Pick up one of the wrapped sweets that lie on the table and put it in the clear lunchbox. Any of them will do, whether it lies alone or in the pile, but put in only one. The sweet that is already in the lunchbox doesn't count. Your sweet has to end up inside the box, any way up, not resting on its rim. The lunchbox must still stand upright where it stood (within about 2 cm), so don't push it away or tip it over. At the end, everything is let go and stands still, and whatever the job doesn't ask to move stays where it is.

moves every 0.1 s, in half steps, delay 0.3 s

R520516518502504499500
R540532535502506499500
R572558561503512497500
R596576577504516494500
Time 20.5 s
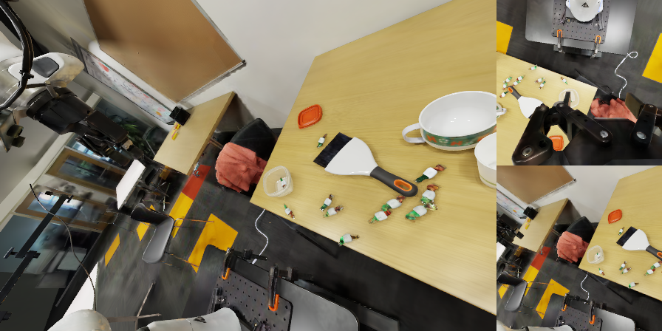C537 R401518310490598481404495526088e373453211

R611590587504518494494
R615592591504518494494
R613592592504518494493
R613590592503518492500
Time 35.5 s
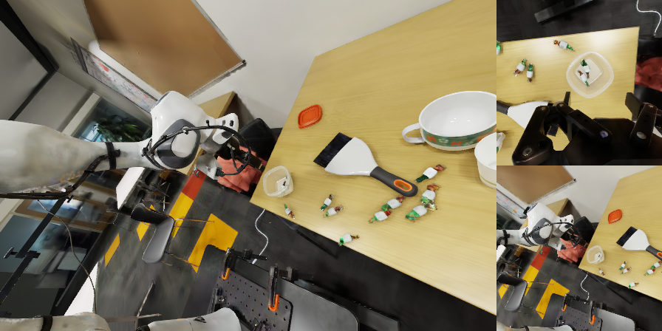C537 R425598338500600500425500566088e388459255

done
